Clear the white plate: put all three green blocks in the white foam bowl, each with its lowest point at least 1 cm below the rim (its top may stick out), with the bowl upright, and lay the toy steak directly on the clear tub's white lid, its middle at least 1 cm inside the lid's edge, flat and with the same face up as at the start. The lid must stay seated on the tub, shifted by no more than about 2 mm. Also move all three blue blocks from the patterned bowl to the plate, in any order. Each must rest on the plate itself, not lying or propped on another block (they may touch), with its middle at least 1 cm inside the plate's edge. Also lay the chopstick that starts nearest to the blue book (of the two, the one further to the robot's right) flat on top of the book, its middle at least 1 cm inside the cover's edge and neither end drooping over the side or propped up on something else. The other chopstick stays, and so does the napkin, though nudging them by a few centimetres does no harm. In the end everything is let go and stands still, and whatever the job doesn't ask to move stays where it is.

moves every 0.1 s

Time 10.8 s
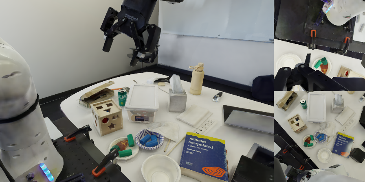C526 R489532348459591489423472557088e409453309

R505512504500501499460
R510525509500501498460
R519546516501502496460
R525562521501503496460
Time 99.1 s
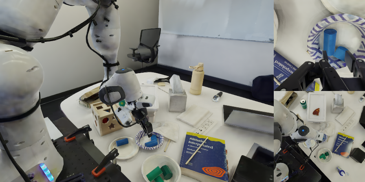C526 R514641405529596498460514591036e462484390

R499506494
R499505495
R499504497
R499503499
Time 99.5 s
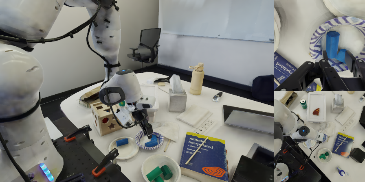C526 R514643403528596497460515590036e463485390

hold
hold
R498500501
R498499501
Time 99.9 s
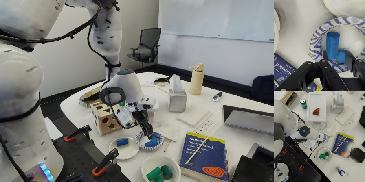C526 R514643403528596497460514591036e464485390

R499499501
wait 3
R505506502500499500500
R510513504
R511519504
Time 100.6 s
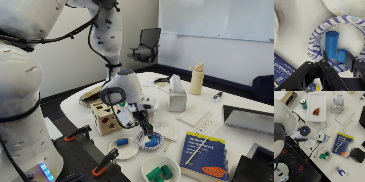C526 R515644404528596498460514591036e464486390

R511525502
R509525501
R508524500
R508521501
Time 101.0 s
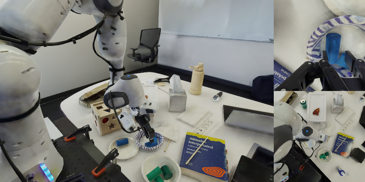C526 R516650404526597497460513591036e468491391

R509519501500497498500
R509518502500497498500
R509517501500498498500e509518504
R505514499
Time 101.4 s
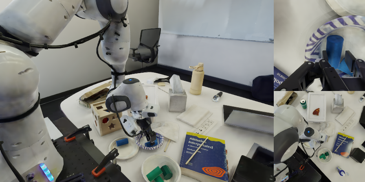C526 R518654404525597498458513590036e471495391

R501510497
R501507497
R501504498
R501502500
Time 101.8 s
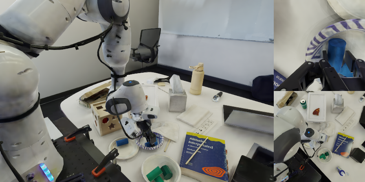C526 R518656403525597497458514590036e472497391

R502501500
R502501501
R501501501
R500502499
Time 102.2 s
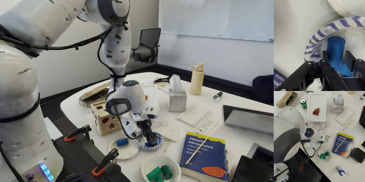C526 R518656404527596498458514590036e472497391

R499502498
R499501497
R499499498
hold
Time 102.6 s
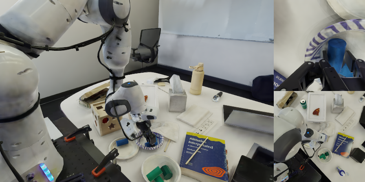C526 R518657403527596498459514590036e473498392

hold
hold
hold
hold
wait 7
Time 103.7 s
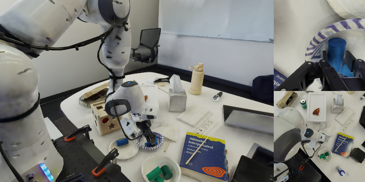C526 R518656403528596498459514590036e472498391

hold
hold
hold
R500501500500500500464
R500501500500500500464
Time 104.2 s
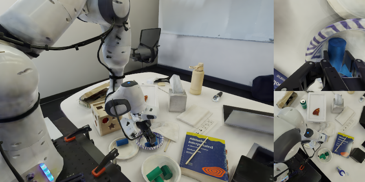C526 R518656403528596498459514590031e472497391

R500501500500500500467
R500501500500500500472
R500501500500500500472
R500501500500500500472
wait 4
R497489496
R495476492
R492459492500490502490
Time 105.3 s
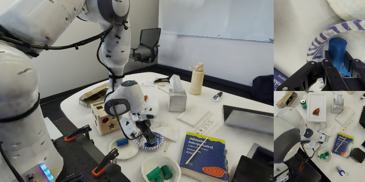C526 R517654402527596498458514590028e472495390

R492444494501481504490
R480442493502471506490
R468445490502466508490
R449461484501462510490
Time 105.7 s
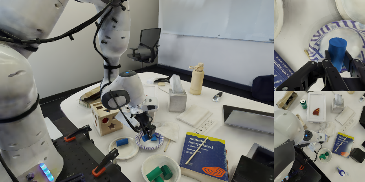C526 R513641402523597506435510575028e472482380

R436475479500461510490
R436496481499460509490
R442512484498460508490
R463526491499464506490
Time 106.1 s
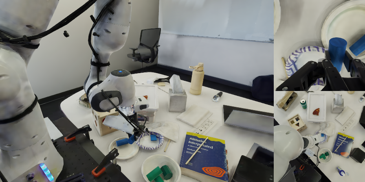C526 R494640396508599511410503544028e476477369

R480537498499468505490
R494540503500478502490
R502540506500487501490
R507536507501494499490
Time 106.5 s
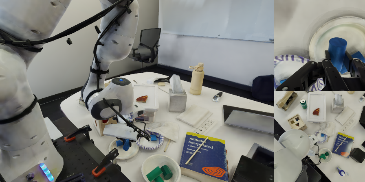C526 R488649395501599511403498524028e481483369

R508532507501497498490
R509523505501498498490
R509516504501498498490
R509510504501498498490
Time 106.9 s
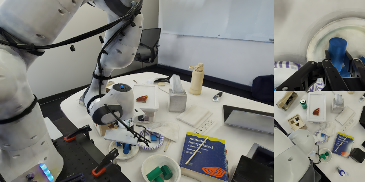C526 R488654395500599511403498524028e485489371

R510506504501498497490e501508506
R509505504501498497490e500506506
R509505503
R506505504
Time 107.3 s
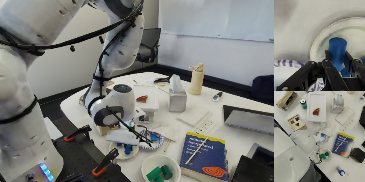C526 R490655395502599512402499521028e485490371

R503504504
R501503503
hold
hold
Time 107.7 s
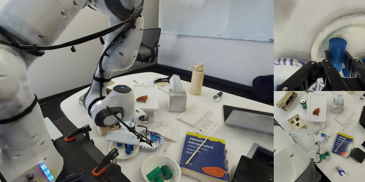C526 R491655396503599512402501522028e485491373

hold
hold
hold
R499501500500500501514
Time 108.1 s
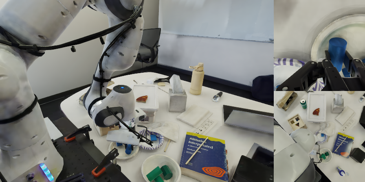C526 R491655396503599512402500522028e485491373

R499501500500500501508
R499501500500500501508
hold
R500498499
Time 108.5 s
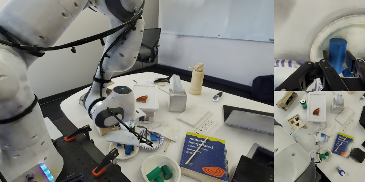C526 R490656396503599512402500522036e485492373

R500497499
R500497499
R500497499
R500497499
R500497499
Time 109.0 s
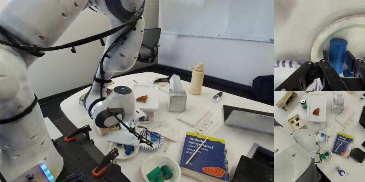C526 R491656396503599512402500522036e485491372

R499483498
R498470497
R506456509505496497500
R514447521510491494500
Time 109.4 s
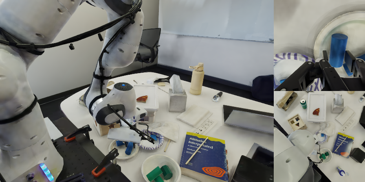C526 R492650398504599515402501520036e485487369

R532460531514487492500
R549476535517485491500
R561493523517486491508
R569505513516487492508
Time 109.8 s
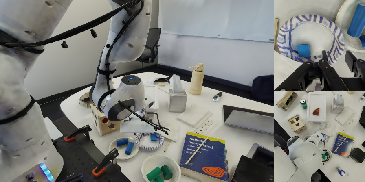C526 R506641406508595530400506508041e487483357

R559511504513491494505
R546514503510493496500
R525513507506495498500
R510510513504496499500
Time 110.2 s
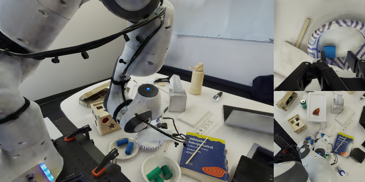C526 R520643403510592538401509504043e495490343

R501507515503496499500
R498504515502497499500
R499503511501497499500
R500503508
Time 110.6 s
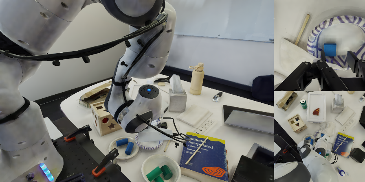C526 R520643406510591540400510502043e496491342

R500504507
R500504504
R500503503
hold
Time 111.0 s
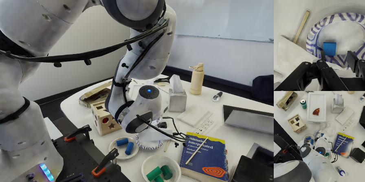C526 R520644407509591540400510500043e497493343

hold
R501499499
R501499498
R501499499
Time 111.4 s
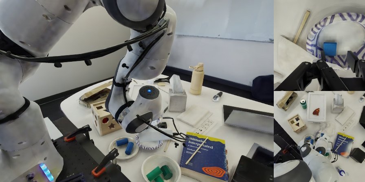C526 R520645407509591540400510500043e497493343

hold
hold
hold
hold
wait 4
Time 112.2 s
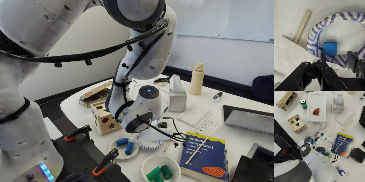C526 R520645407510591540401510501043e497493344

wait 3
R501506503
R502514508
R503519510
R504524512
R505525511
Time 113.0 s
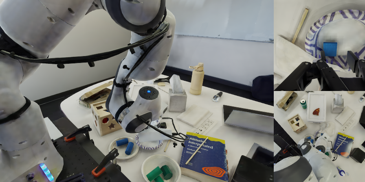C526 R520647410509591540400510500043e498495346

R506524509
R506523508
R507522507
R507521507
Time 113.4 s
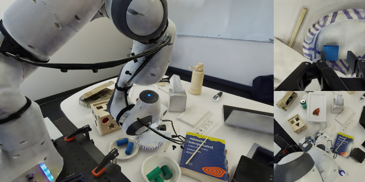C526 R520652412509591540400510500043e499500348

R507521507
R504518505
R502515503
R502511501
